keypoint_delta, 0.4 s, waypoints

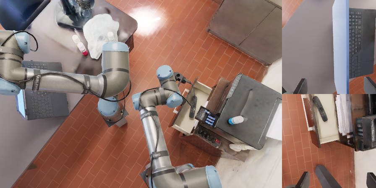R 202 1244 250, 32 91 -24, 72 -40 -57, 88. L -611 910 315, -26 96 -6, 94 27 21, 87. Camera 2105, 0 97 23, 100 0 0

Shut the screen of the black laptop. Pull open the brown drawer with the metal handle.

R454524516514499485513484496 L500500500500500500500500500
